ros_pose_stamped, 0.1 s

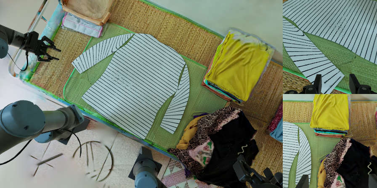R 342 -513 553, 49 -1 -87, 0 -100 1, 88. L 398 437 203, 15 -66 -74, -95 -31 8, 46. Camera 340 -108 1152, 7 4 -100, 45 -90 0
right_pose: {position: {x: 0.3423, y: -0.5133, z: 0.5527}, orientation: {x: 0.968, y: 0.003, z: 0.253, w: 0.006}}
right_gripper: {position: 0.0876}
left_pose: {position: {x: 0.3979, y: 0.4366, z: 0.2027}, orientation: {x: 0.764, y: -0.535, z: 0.267, w: 0.241}}
left_gripper: {position: 0.0461}

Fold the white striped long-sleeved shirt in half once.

right_pose: {position: {x: 0.3388, y: -0.5301, z: 0.5666}, orientation: {x: 0.968, y: 0.003, z: 0.252, w: 0.006}}
left_pose: {position: {x: 0.4012, y: 0.4425, z: 0.1623}, orientation: {x: 0.662, y: -0.643, z: 0.255, w: 0.289}}
left_gripper: {position: 0.0457}
